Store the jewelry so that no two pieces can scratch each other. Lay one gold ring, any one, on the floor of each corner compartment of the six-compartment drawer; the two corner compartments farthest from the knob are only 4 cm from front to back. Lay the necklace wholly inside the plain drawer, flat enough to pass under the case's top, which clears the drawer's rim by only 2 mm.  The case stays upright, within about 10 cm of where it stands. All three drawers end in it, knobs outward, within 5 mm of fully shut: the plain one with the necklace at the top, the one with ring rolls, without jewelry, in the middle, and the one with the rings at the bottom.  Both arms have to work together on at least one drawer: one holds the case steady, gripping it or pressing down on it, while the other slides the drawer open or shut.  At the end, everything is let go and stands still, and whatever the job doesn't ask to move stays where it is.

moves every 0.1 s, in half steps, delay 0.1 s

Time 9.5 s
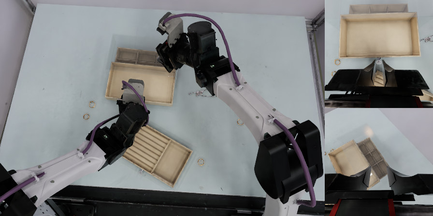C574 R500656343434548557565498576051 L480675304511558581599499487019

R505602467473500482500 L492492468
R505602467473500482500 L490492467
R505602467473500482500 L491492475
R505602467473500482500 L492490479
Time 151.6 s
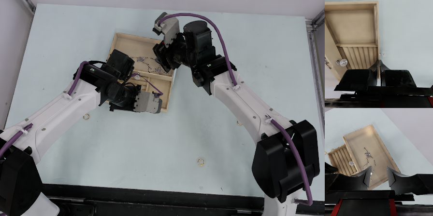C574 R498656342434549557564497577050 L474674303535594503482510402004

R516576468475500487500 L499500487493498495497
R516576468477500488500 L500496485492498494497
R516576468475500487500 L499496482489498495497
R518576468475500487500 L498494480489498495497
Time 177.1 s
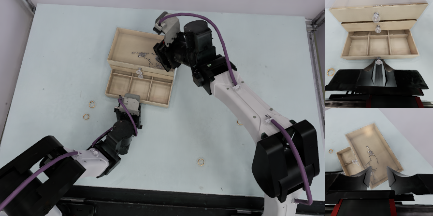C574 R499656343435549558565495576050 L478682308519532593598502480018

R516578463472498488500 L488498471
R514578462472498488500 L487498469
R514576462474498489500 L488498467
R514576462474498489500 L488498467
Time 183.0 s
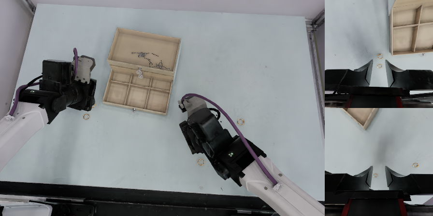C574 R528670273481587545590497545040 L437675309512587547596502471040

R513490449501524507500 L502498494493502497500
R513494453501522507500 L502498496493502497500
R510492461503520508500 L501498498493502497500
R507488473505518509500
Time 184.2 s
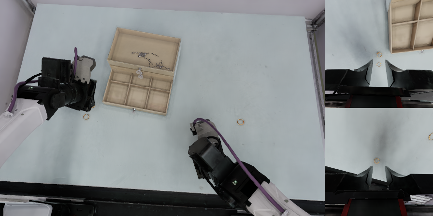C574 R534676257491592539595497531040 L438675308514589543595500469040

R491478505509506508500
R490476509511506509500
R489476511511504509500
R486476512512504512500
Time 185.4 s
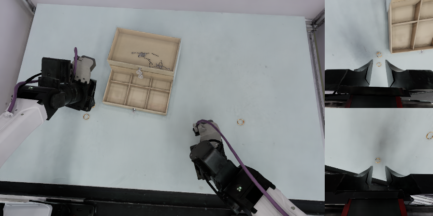C574 R533673258488589543596499528040 L438675308514589543595500469040

hold
hold
hold
R497518501 L501518503
R493532506 L502532505
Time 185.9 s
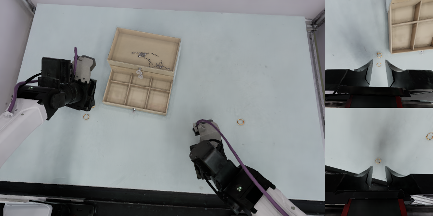C574 R533673258488589544596499528040 L438675308514589544595500469040

R493532506 L502534505
R493536506 L503546499
R492530508 L501548494
R492530509 L501546494
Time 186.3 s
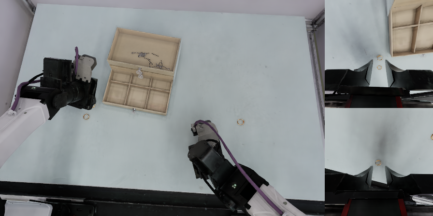C574 R532678258488589543596499528040 L438678310514588546595500470040

R493524506 L501540494
R493520506 L501534494
R497518503 L501532492
R497520501 L500534489
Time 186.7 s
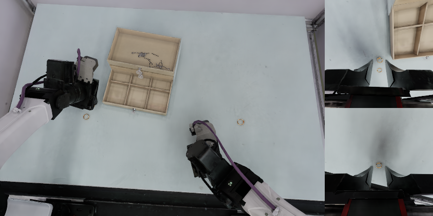C574 R531680259488589544596499528040 L438680311515588546595500470040

R500522500 L499536487
R500522500 L499538487495498502500
R500522500 L499538487495498502500
R500516500 L499532487
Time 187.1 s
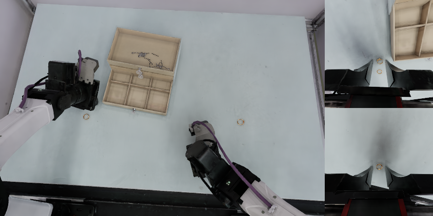C574 R531683259488589544596499528040 L438683311515587546595500470040

R500512500 L501526487494498499500
R500508500 L501522487494500499500
R501508498 L501522487493500501500
R501508498 L499522487493500501500
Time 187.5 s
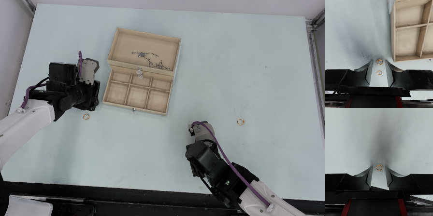C574 R531683260487589544596500528040 L438683311515587547595500470040

R503508499 L499522487493498501500
R503508497 L499518487495500502500
R501504498 L500512489
L499510491
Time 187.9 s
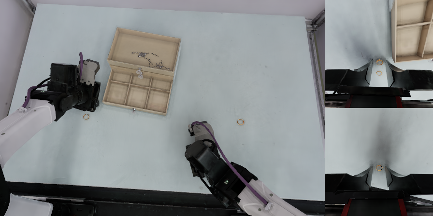C574 R531684259488589543596499528040 L438685311514588545595500470040

L499510491
L500510489
R500506500 L500510489
R500512500 L500510489
R500512500 L500510489
R503512499 L500510489
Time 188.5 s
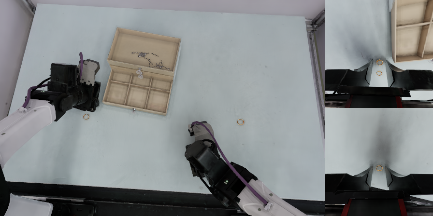C574 R531684260487589544596500528040 L438685311515588546595500470040

R503512497 L500510489
R504512495 L500510489
R504512495 L500510489
R504512495 L500510489
R505512493 L500510489
R507512494 L500510489
R506504492 L501502487
R507494488 L500494485
R507494488 L500494485
R507494488 L499494487
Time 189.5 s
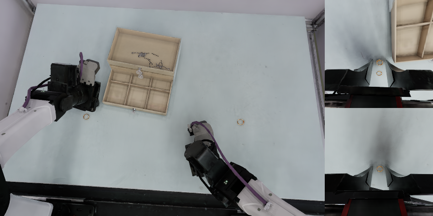C574 R531684260487589545596499528040 L438685311514588546595500470040

R507500488 L499500487
R507506488 L500506485
R507506488 L500506485
R507504488 L500506485
R507504488 L500506485
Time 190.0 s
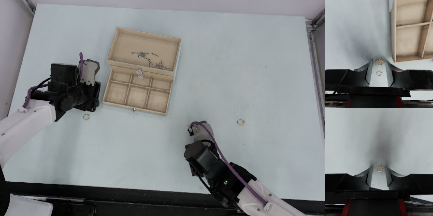C574 R531684260488589545596499528040 L438685311514588546595500470040

R507506488 L499506487
R507506488 L500506485
R507506488 L500506485
R507504488 L500506485
R507504488 L499506487
R508496486 L500498485
R509488484 L501490483
R508490486 L501490483
R507490490 L501490483
R504490495 L501490483
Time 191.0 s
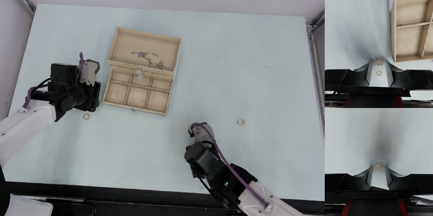C574 R532684258489589543596498528040 L438684311514588546595500470040

R501490498 L499490482
R498490499 L499490487
R497490501 L499490493
R497492501 L499490502
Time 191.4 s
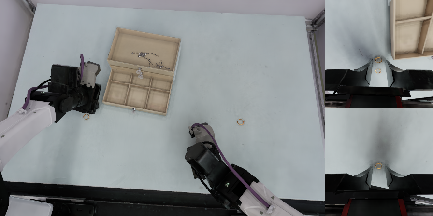C574 R532683258489590543596498528040 L438684308514589543595500470040

R497494503 L499494506
R497496503 L499496508
R494496504 L499498508
R494496504 L499498506
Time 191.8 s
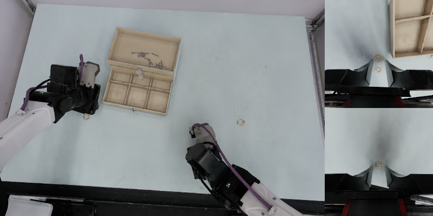C574 R532683258489590543596498529040 L438684308514589543595500470040

R494496504 L499498506
R496496505 L499498506
R496496505 L499498506
R496496505 L501498507
R495496502 L502498505
R497496503 L500498504
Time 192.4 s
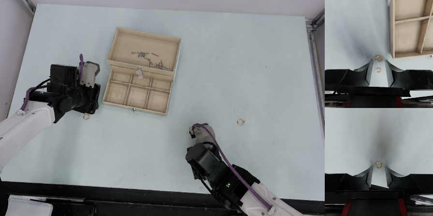C574 R532683257489590543596499529040 L438683308514589544595500470040

R496496505
R498498504
hold
hold
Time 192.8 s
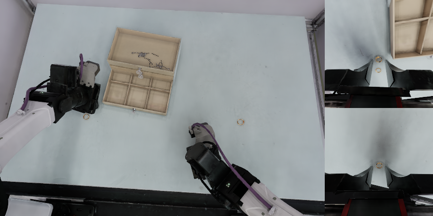C574 R532683258488589543596499529040 L438683308514589544595500470040

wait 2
R500508500 L500506500
R500514500 L500512500
R500516500 L498514499
R503516499 L499516497
R505518498 L499516493
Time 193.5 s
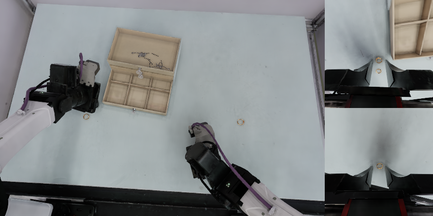C574 R531682259487589544596500529040 L438683310514588546595500470040

R507518494 L499518491
R507518494 L498518488
R508518492 L498518488
R508518492 L498516488494500499500
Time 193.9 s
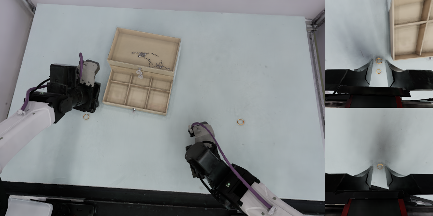C574 R531682259487589544596500529040 L438684309514588546595500470040

R508518492 L499512493
R508514492 L500510496
R507508494 L502508496
R503504497 L502504496
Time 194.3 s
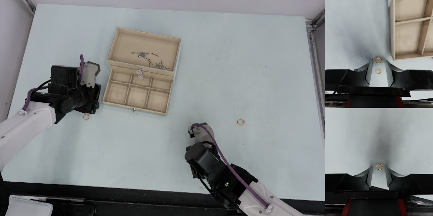C574 R531684258488589543596499529040 L438685309514588545595500470040

R503504497 L501504498
R503502497500500500474 L499504497498500499474
R503502497498500499474 L499502497498500499474
R505500498499500497481 L499502497497500501481
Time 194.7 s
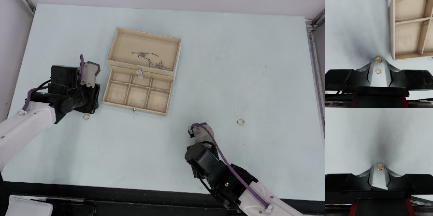C574 R531684258487589544596500529021 L439685309515588545595500470022

R506502496499500497494 L499502497497500501493
R504502495499500497494 L499502497497500501493
R506502496499500497494 L499502497497500501493
R506502496499500497504
R506502496
R506498496 L499500497
R506496496 L501498498
R506478496 L501482498
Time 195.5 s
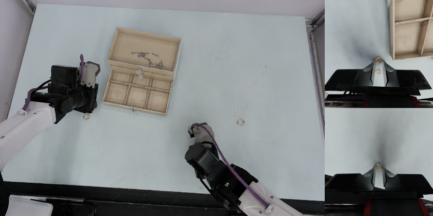C574 R531684258487589544596500529020 L439685309515588544595500470022

R506462496 L501464498
R501440503 L504444502503500499490
R489418517506500502500 L508426512512500497490
R464394548512500507500 L528398536529500493490
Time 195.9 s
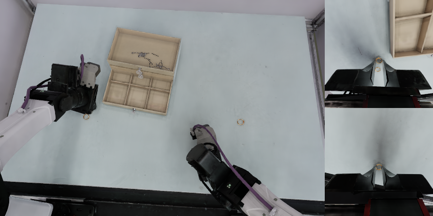C574 R533681257490591541596497529020 L438683307514591540595499470022

R452382567516500509500 L546376556542498488504
R447408579515500506500 L566390576549498486500
R446442586514500504500 L576416587549498486490
R461478577510500498500 L568442581542498488490
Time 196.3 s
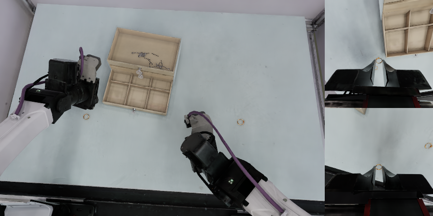C574 R524668266485587547596501529020 L446673312518584551595499468022

R462488579510500498500 L567456587542496488490
R449476594516500503500 L567462594543494486504
R445466598521500507500 L564462590543494486500
R440466605522500509500 L564456590543496486490
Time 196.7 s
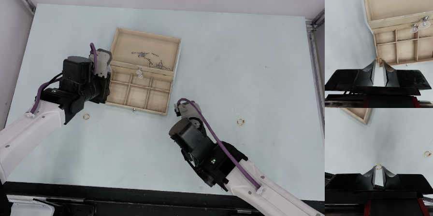C574 R519671274488588545596498529020 L455675319520578559595500468021

R440468605522500509500 L560448589543496486490
R444468602520500509500 L554446584540494487490
R440468605522500509500 L539448567535496489504
R440468605523500508500 L524448551528496490500
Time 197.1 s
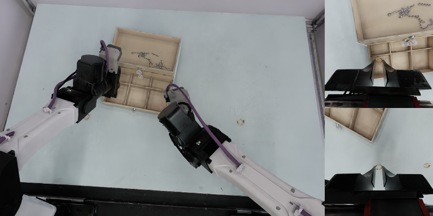C574 R512671284486587548596499529020 L461675326522571567595500468021

R444468600521500507500 L514448543524496490490
R446468601521500507500 L510450537521496492490
R452468597521500507500 L510452533520496493490
R455466592519502506500 L510454533520498493504
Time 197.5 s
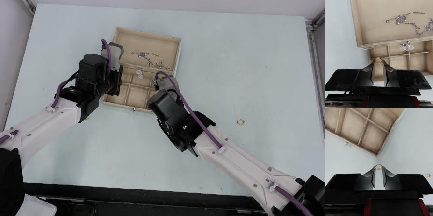C574 R505672294485585551595499530020 L462674327522569569595500469021

R460466583519502506500 L509458530518498494500
R467466573517502505500 L508464521513498495490
R473468563516500504500 L505474513508500497490
R478468558516502504500 L503484503
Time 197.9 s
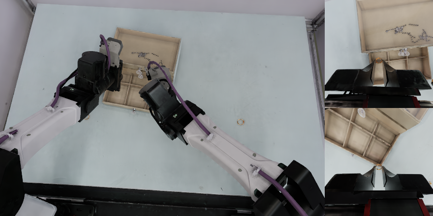C574 R500672301484583554595499530020 L463670331523563574595500470021

R482470553516502504500 L501490498503500499504
R483470549514502504500 L502492496
R483470551514502504500 L502492496500500500490
R482468553515502506500 L500496496
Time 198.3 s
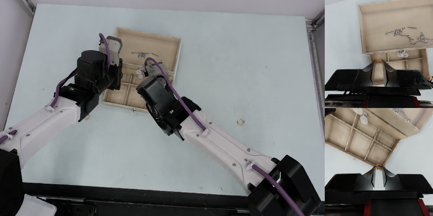C574 R498672304484582555595499530020 L463669332523562575595500470021

R486468548514502504500 L498500495498500499504
R491470542512502503500 L498504495
R490468539514500504500 L498506495497500501490
R493468536512500503500 L498506495
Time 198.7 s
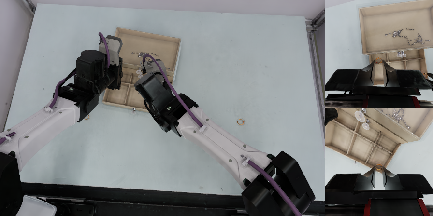C574 R497672306484582555596499530020 L464668332524562575595500470021

R495470533512500503500 L498508495497500501504
R495470533511502505500 L498508495
R495470533511502505500 L498508495497500501490
R494472530511502505500 L497506497
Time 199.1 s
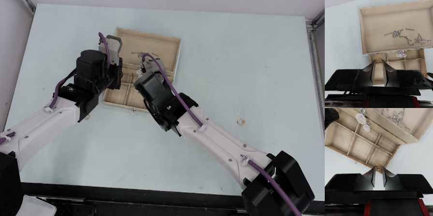C574 R497671307483581556595499530020 L464668332524562575595500470021

R495480522507502503500 L497506497497500501504
R495490511 L497506497
R497498503 L499504497499500502490
L498504499
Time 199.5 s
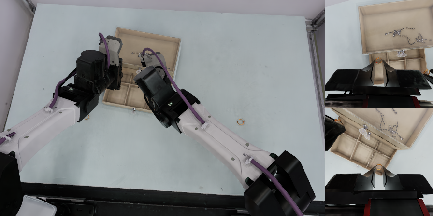C574 R496668310483579559596499529020 L463668331523562575595500470021

L498504499500500500504
L498504499
L499504497500500500490
L501504498
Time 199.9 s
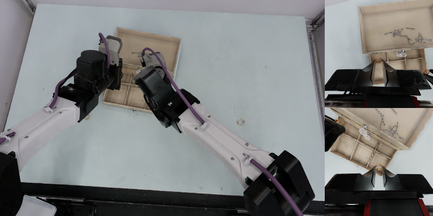C574 R496668310483578559596499529020 L463668331523562575595500470021

L501504498500500500504
hold
L499500502500500500490
hold
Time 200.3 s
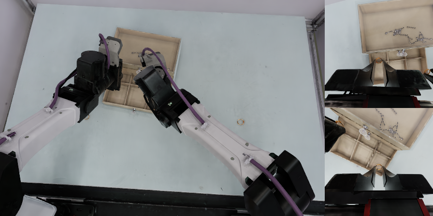C574 R496668310483578559596499529020 L463669331523563574595500470021

L501498503500500500504
hold
R499516502 L502510505500500500490
R498530504 L501524509
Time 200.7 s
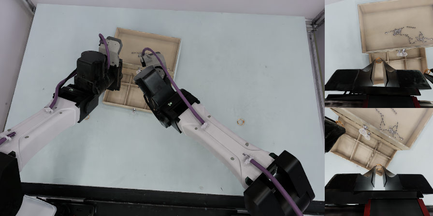C574 R496668310483578560596499529020 L463669331523563574595500470021

R498542504 L501536513500498500504
R501548503 L503546514
R504542500 L502550510497498501490
R505538498 L499548506
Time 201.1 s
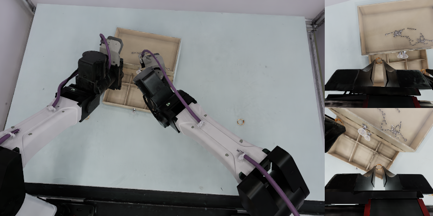C574 R495673312482578560596500529020 L464672332523562575596500470021

R505532498 L499540506497498501504
R508532497 L499538506
R509526495 L500534504
R509528493 L499536502497498501490
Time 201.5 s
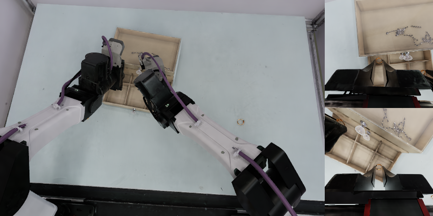C574 R495676312482578560596500529020 L464674333523562575596500471021

R509528493 L499536502
R509532493 L499542502497498501504
R509532493 L497540501
R509526493 L498536499496498500490
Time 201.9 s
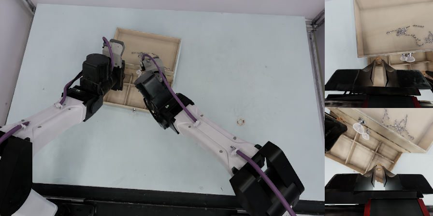C574 R495678312482578560596500529020 L464676334523561576596500471021

R509520493 L498528499
R509514493 L500524500497498501504
R509514493 L498524499
R512514492 L498524499
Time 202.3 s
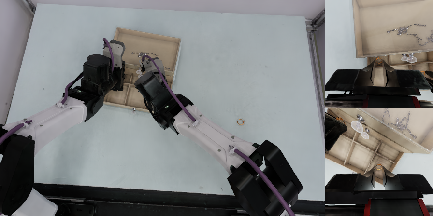C574 R495679312482578560596500529020 L464677334522561576596500471021

R509514493 L497524497496500500490
R507508494 L499516497
L501506498498500499504
hold
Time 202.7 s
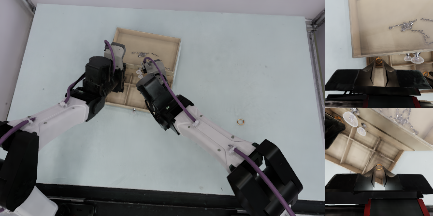C574 R496680311483579559596499529020 L464680333522563575596500472021

L502496501
L501496503501500498490
hold
L504496502500502500504
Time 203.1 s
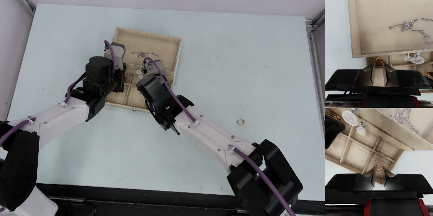C574 R496681311483579559596499529020 L464680333522563575596500472021

hold
hold
L502498501500500500490
R499498502500500500514 L500498500500500500514
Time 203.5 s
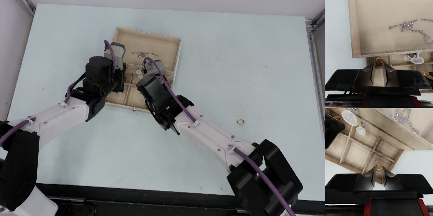C574 R496681311483579559596499529020 L464680333522563575596500472021

R499498502500500500510 L499498502502500501510
R499498502502500501508 L499498502502500501508
hold
hold
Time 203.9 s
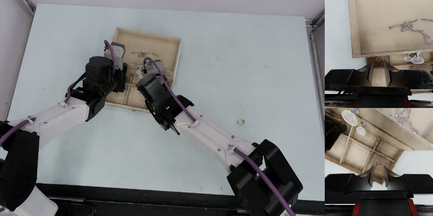C574 R496681311483579559596499529031 L464680333522563575596500472031

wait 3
R501480498 L499480497
R501460498 L498464495
R503434497 L497444477
R507408499 L492424462
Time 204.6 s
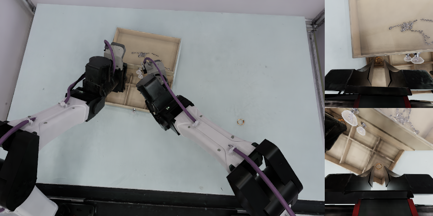C574 R497681310484580558596498529031 L463679333522563574596500472031

R530402495499506502510 L482422449497504501509
R556408491501510503510 L473442436492508503509
R579430483497514501507 L465476429482510506507
R593460474494514499500 L454504420475518509500
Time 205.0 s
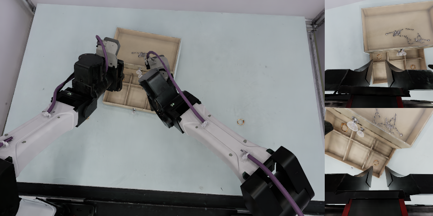C574 R502670311485579560597499525040 L462666328524560576595500470039

R597484465490514498500 L441514419469520511500
R596492463488514497500 L431514416469524513500
R570488469491510501500 L448510428474522511500
R566482474493510501500 L454512424474526511500
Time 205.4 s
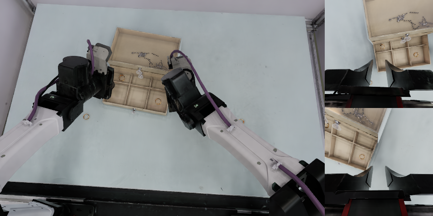C574 R518670307492582557598497517040 L453666320526569568593501464039

R568482472492510503500 L454516420472528510500
R582486465490510502500 L444516411469528511500
R571486471493510501500 L452514423474524511500
R569484471493508501500 L457520421474526511500
